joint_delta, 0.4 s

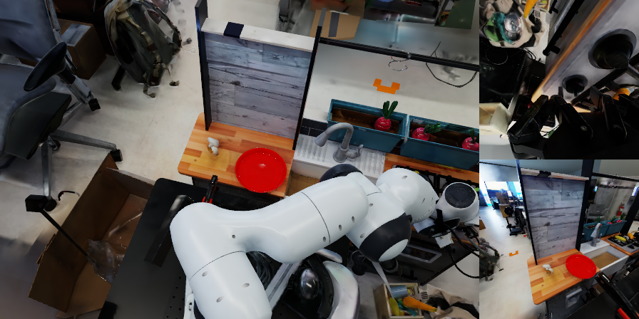R joints -45 87 -7 -58 13 174 1, 511 -634 39, 28 -41 -87, 83 55 1, 52. Camera -185 -96 1265, 50 15 -85, 29 -96 0

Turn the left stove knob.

R503518489528502486513499
